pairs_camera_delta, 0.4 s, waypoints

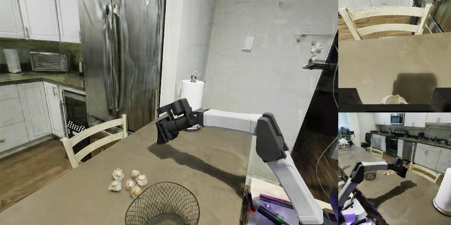R -37 137 828, -71 33 62, 57 -25 78, 35. Camera 499, 7 -93 -35

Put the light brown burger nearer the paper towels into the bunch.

position x=-12 y=-17 z=-58 rotation rx=+1.1 ry=-1.9 rz=+1.8 grip=-4
